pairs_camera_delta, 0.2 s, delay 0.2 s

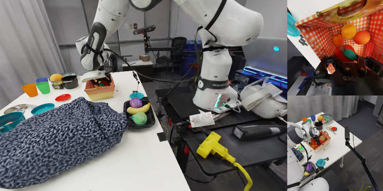R -280 -64 913, 15 68 72, -99 16 6, 69. Camera 418, -3 -88 -48

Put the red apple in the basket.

position x=-12 y=+13 z=+4 rotation rx=-1.5 ry=-0.3 rz=+3.0 grip=-41
